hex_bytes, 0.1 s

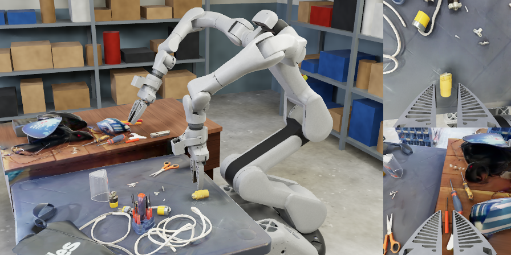R -286 681 1967, -47 82 -32, -55 1 83, 23. L 23 788 1526, 3 100 7, -34 -6 94, 49. Camera 864, 0 34 94, 100 0 0

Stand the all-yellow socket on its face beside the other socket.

800800800800800800CA182B7FF80A7EC7A680A938
